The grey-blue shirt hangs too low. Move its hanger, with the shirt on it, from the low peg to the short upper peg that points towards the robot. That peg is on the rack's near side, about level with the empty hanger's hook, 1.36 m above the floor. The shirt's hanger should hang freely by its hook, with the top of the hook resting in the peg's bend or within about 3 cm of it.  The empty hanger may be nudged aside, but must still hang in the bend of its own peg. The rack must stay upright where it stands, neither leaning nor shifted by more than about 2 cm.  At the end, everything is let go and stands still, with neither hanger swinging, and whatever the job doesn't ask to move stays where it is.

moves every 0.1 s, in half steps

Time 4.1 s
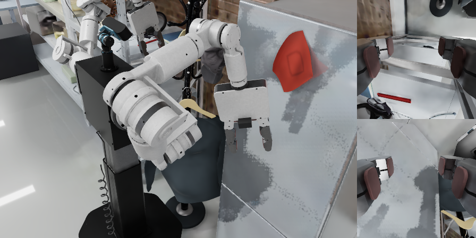C535 R566679465527595516405523522101e474587398 L469682683523596517423528443102e378613692

L501496496e500498498
L504486490500494498500e499488494
R497502504 L508472479499486492500e494478485
L510460467498482489500e491468480
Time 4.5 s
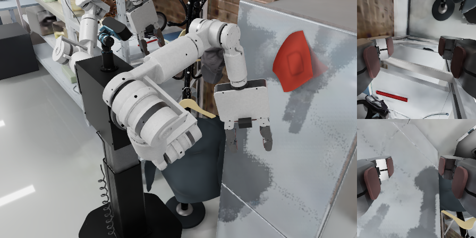C535 R566679465527595516405523522101e474587398 L470678679526595517429531437102e377610689

L509450457498480487500e491460472
L509442449498476486500e486452463
L506438440497472483500e483448457
L503436436495470483500e478446452
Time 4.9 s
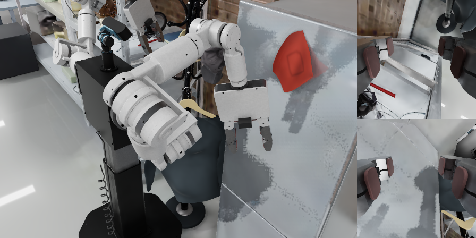C535 R566679465527595516405523522101e474587398 L472665666533592519447535422102e374600681

L499438433493468483500e475446447
L495440432493466481500e471448444
L492446432493468483500e467452442
L489452435493470483500e468456440
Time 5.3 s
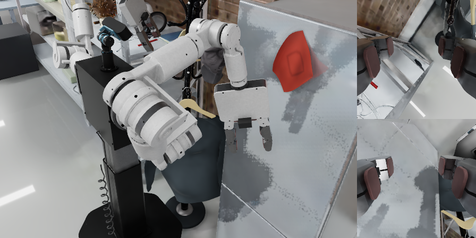C535 R566679465527595516405523522101e474587398 L471655651539589521471534411102e369591671

L486460439493470483500e467462444
L487466447493472485500e471468446
L487474455494476489500e474474449
L488480463495480491500e479478458
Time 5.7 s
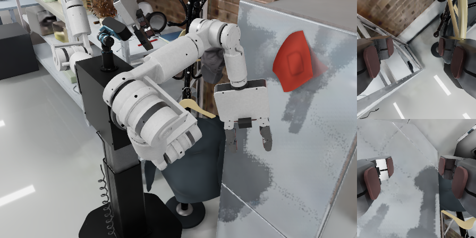C535 R566679465527595516405523522101e474587398 L468648638544586524495529404102e362584660

L492486476497486491500e483486469
L496492489499492496500e489494484
Le499496492
L501500504
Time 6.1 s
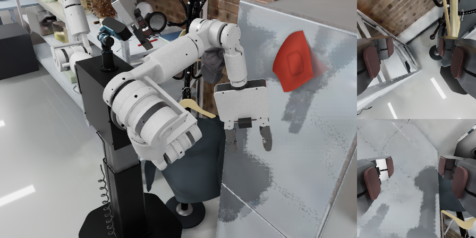C535 R566679465527595516405523522101e474587398 L467646634546585525503527404102e360581654

L501500504
L501500504
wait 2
L502502476500490502500
L505504450497480504500
L511508427497472508500
L513510411494466509500
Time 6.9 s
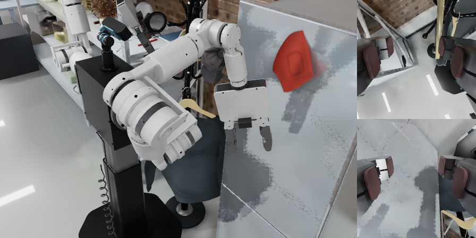C535 R566679465527595516405523522101e474587398 L468647622538588530519524405102e368575639

L518520408496470510500e585472397
L521528412496476510500e592486416
L523540415494484511500
L526544419492486511500
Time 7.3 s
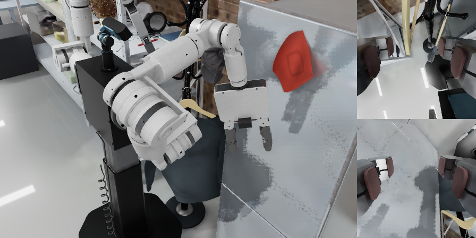C535 R566679465527595516405523522101e474587398 L473653602526591531533522408102e384572621

L529552426492490509500
L532558432493496507500e583516490
L535564441491502507500e584518521
L536574443489510506500
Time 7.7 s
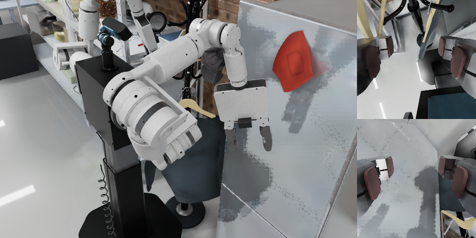C535 R566679465527595516405523522101e474587398 L480666588521595525534517407102e400574617

L541576452489512504500
L542574457489516504500e566524532
L546570459491520507500e577532538
L546570457488524508500
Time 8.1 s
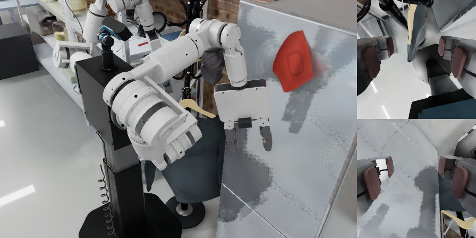C535 R566679465527595516405523522101e474587398 L490681579520597515520511403102e414580622

L549560462488526512500
L550548466489528518500
L539534474491522515500
L527522482494514511500
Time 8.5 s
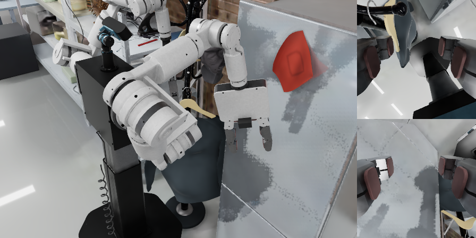C535 R566679465527595516405523522101e474587398 L500690572512599504501504400102e428588624

L514512490497508506500
L503506494
hold
hold
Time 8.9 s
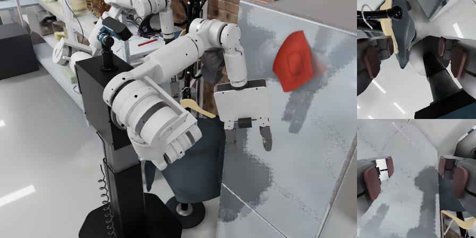C535 R566679465527595516405523522101e474587398 L501691572510599504499504400102e431590623

hold
L501508516506500501488
L500516533510500502488
L500524547511498504483
L500530557515498505483
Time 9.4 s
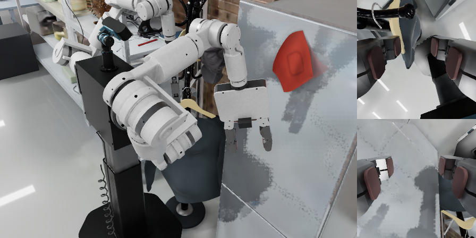C535 R566679465527595516405523522101e474587398 L501695579509599511500511401072e432591622

L503534555516500503487
L503538553514500502489
L504538549512498502496
L504540545510498500500
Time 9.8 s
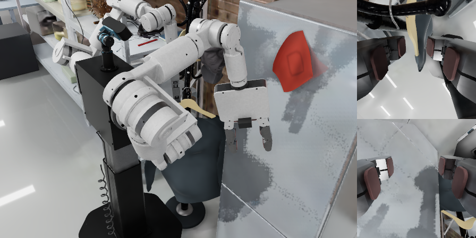C535 R566679465527595516405523522101e474587398 L502703591507597521500521402055e434593622

L506542538508498499496
L505544531508498499495
L507544519
L508542512
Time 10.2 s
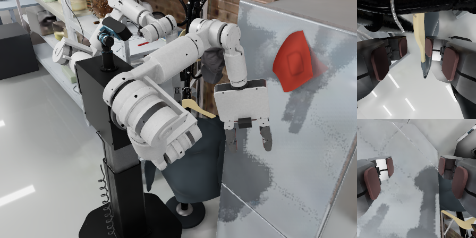C535 R566679465527595516405523522101e474587398 L503711596508596526501526403048e436594622

L509542506500500498500
L508542503
L506532503500500498500e515516517
L504524501e513516517
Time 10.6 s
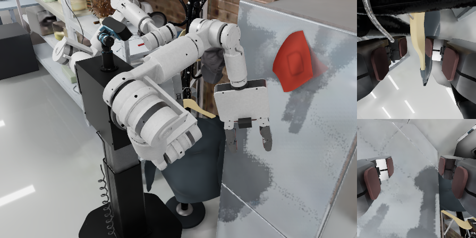C535 R566679465527595516405523522101e474587398 L505720597509596526502526403048e438597624

L500514498500500500470
L500502500500500500470
hold
hold
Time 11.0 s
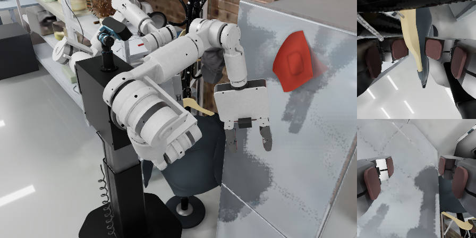C535 R566679465527595516405523522101e474587398 L506721596509596525503525403018e439597625

hold
hold
hold
hold
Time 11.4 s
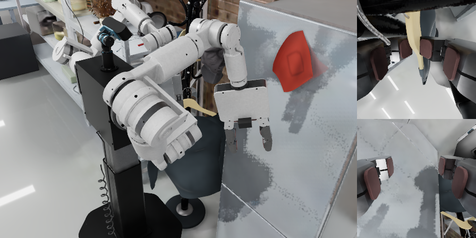C535 R566679465527595516405523522101e474587398 L506721597510596526502526403017e439597625

hold
hold
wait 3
L500498500
L500494500
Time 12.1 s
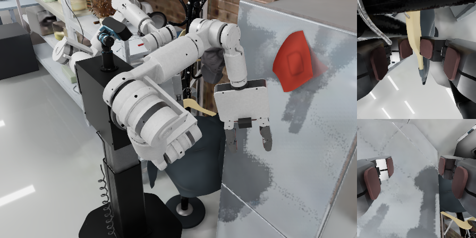C535 R566679465527595516405523522101e474587398 L506721597510596526502526403016e439597625

L500488500
L500486500
L501486494
L500486490496500499500e502504511
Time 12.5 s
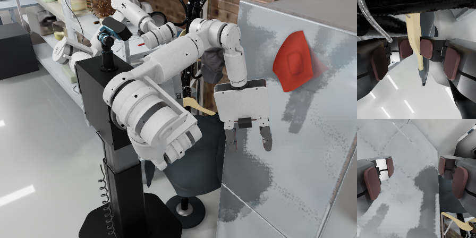C535 R566679465527595516405523522101e474587398 L505718596509596525502525403016e439597625

L501486484e503506517
L499488480494502501500
L499492482
L498494487
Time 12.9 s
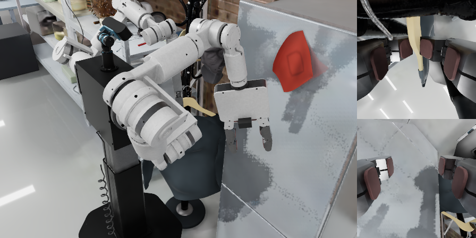C535 R566679465527595516405523522101e474587398 L505716593509597522501522402016e439598627

L499496494
hold
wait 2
L502498490496500499500
L501498482
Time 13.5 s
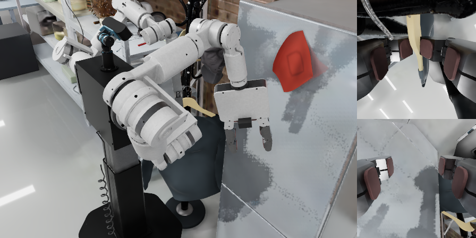C535 R566679465527595516405523522101e474587398 L505715591509597521501521402016e439598627

L500496474494502501500
L500494467492502501500
L500494465492502501500
L500492467490502500500
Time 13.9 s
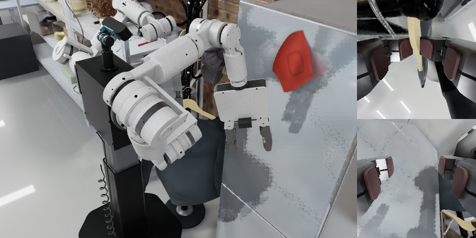C535 R566679465527595516405523522101e474587398 L505714584509598515500515401016e439598627

L500492465490504500500
L502492466492508501500
L502492466492510501500
L500490464490510500500
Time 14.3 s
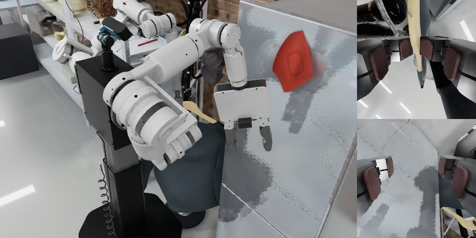C535 R566679465527595516405523522101e474587398 L505712577510599508494508401016e440599629

L490478474492512501500
L480468484494512501500
L473458493496510499500
L468452499498508500500
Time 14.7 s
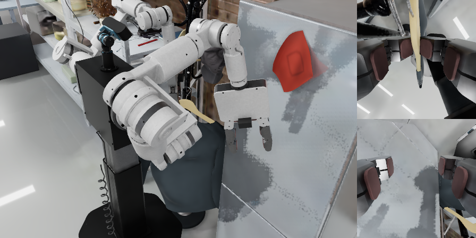C535 R566679465527595516405523522101e474587398 L501705573510599502485504401016e437597632

L468450499498508500500
L468450499498510500500
L467452502498510500500
L467454504498510498500
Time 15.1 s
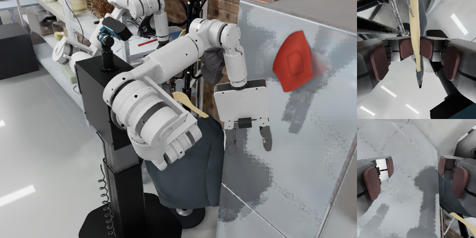C535 R566679465527595516405523522101e474587398 L494696573510600501479503402016e432594635

L458442511500516498500
L450430520500520500500
L455424523500522498500
L461422526503524496500e457476517
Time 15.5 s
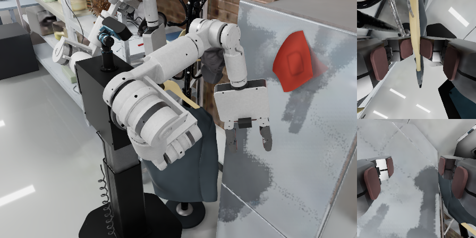C535 R566679465527595516405523522101e474587398 L484682577510599500465503406016e425590641

L469418525505526497500e461476501
L480414523505524497500
L489412516507524495500
L494410513507526493500
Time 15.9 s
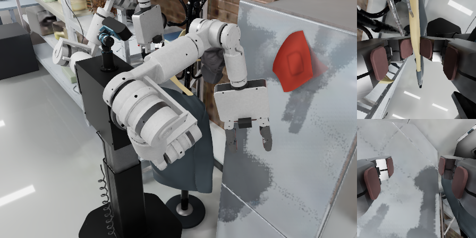C535 R566679465527595516405523522101e474587398 L478661583514599502445509417016e418585638

L498410510510524492500
L505410507510522490500
L508416499510520490500
L511422498510518490500
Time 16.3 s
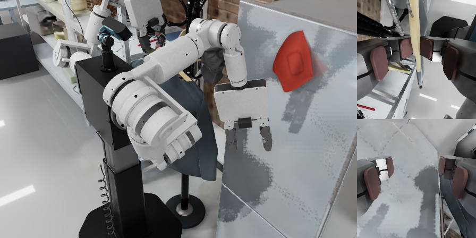C535 R566679465527595516405523522101e474587398 L480642585522597507433520429016e414581629

L513426496510516488500
L513428494511514486500e467480442
L509444493508512489500e470484452
L509460497505506493500
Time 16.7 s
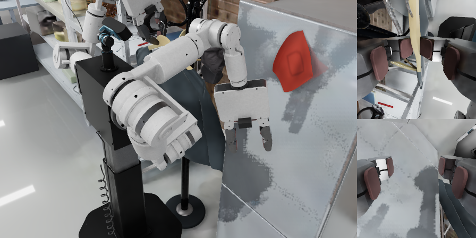C535 R566679465527595516405523522101e474587398 L482628584531594510428531438016e409577619

L504482499
L500496498
hold
hold
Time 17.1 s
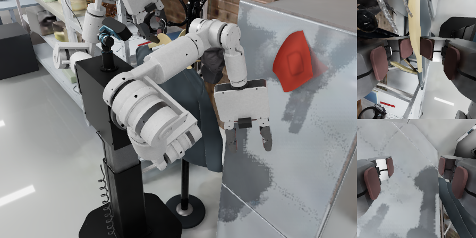C535 R566679465527595516405523522101e474587398 L482627584532594511428532438016e409577617

hold
hold
hold
hold
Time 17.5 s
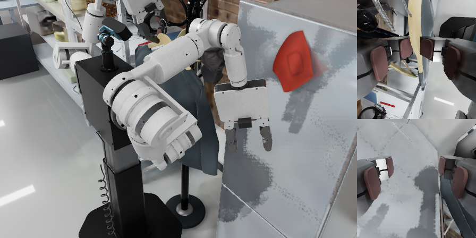C535 R566679465527595516405523522101e474587398 L482627584532594511428532438016e409577617

hold
hold
hold
hold
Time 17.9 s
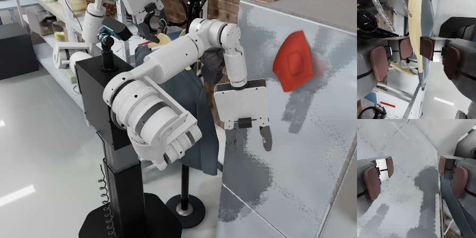C535 R566679465527595516405523522101e474587398 L482627584532594511428532438016e409577617

hold
hold
hold
hold
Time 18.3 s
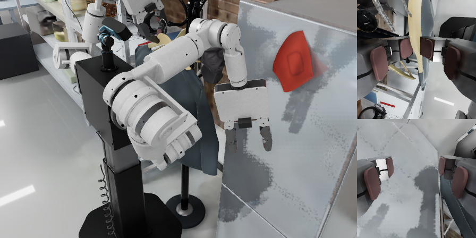C535 R566679465527595516405523522101e474587398 L482627584532594511428532438016e409577617

hold
hold
hold
hold
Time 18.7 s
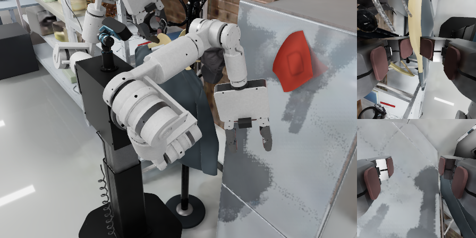C535 R566679465527595516405523522101e474587398 L482627584532594511428532438016e409577617

hold
hold
hold
hold
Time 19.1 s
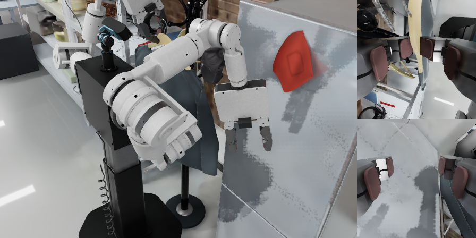C535 R566679465527595516405523522101e474587398 L482627584532594511428532438016e409577617

hold
hold
hold
hold
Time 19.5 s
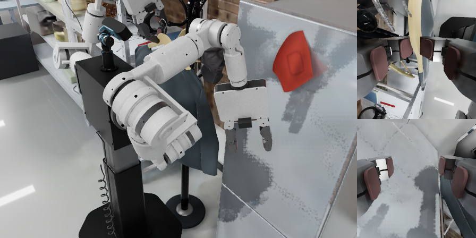C535 R566679465527595516405523522101e474587398 L482627584532594511428532438016e409577617

hold
hold
hold
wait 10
L504504511502502500500
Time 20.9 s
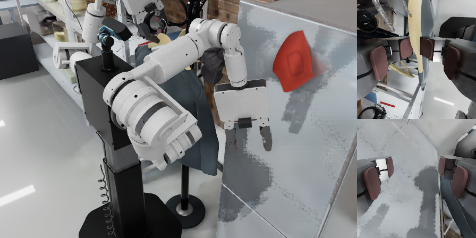C535 R566679465527595516405523522101e474587398 L482627584532594511428532439016e409577618

L507506519
L511508528
L515510533502502500500
L519510530
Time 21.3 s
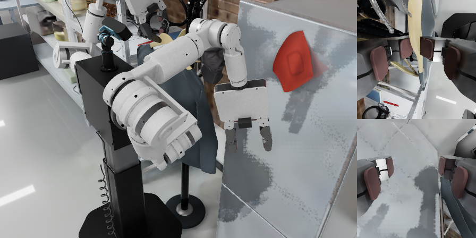C535 R566679465527595516405523522101e474587398 L485629590532594513427533440016e410578622

L522508524
L525510522
L527512523500498500500
L527514523502494498500e499500504
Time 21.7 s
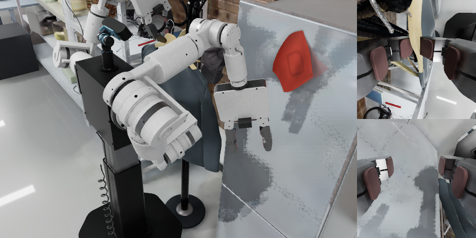C535 R565679465527595516405523522101e474587398 L491631595532594513428533439016e413579625

L527516523502492498500e498500502
L526516525502492498500
L527516523502494498500
L520514514
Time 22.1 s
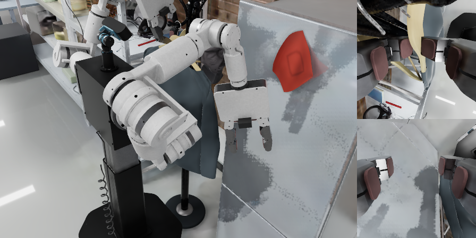C535 R565679465527595516405523522101e474587398 L496635600532593516431535437016e413580625

L513512504500498500500
L510512500
L509510497
L507508495
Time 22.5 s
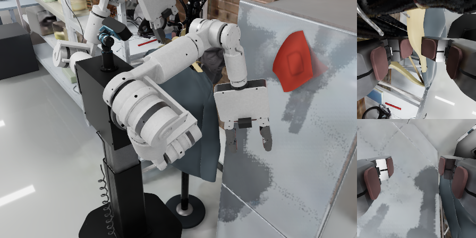C535 R566679465527595516405523522101e474587398 L498636600532593516431535436016e415580626

L507508495
L505508495
L503506496e491496494
Le491494494
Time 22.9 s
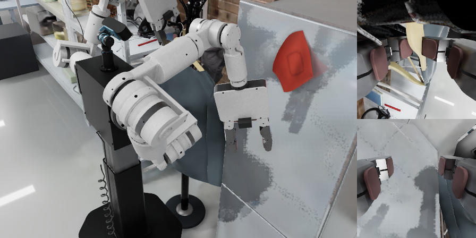C535 R565679465527595516405523522101e474587398 L500638599532593516432535436016e415580625

hold
hold
hold
hold
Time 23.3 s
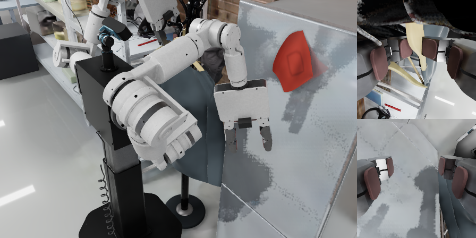C535 R565679465527595516405523522101e474587398 L500638599532593516431535436016e414580625

hold
hold
hold
hold
hold
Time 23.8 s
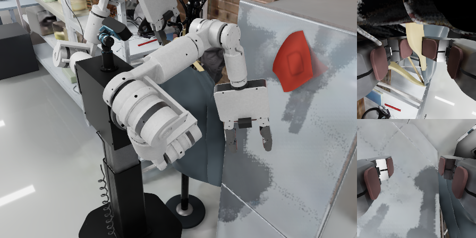C535 R565679465527595516405523522101e474587398 L500638599532593516431535436016e414580625

hold
hold
hold
hold
hold
